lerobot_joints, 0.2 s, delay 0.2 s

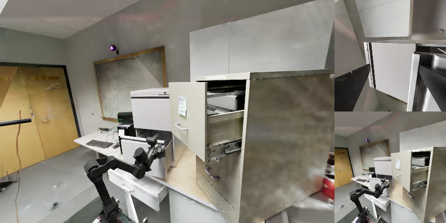R joints -15 81 36 73 -21 103, 400 -41 370, 89 13 43, 42 10 -90, 86. Camera -264 -572 759, 81 55 -23, 55 -83 -5
{"j1.pos": -14.9, "j2.pos": 81.0, "j3.pos": 35.7, "j4.pos": 72.9, "j5.pos": -20.9, "j6.pos": 102.7, "grip.pos": 100}

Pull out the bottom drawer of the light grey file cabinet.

{"j1.pos": -15.5, "j2.pos": 81.1, "j3.pos": 32.1, "j4.pos": 78.3, "j5.pos": -20.7, "j6.pos": 102.9, "grip.pos": 100}
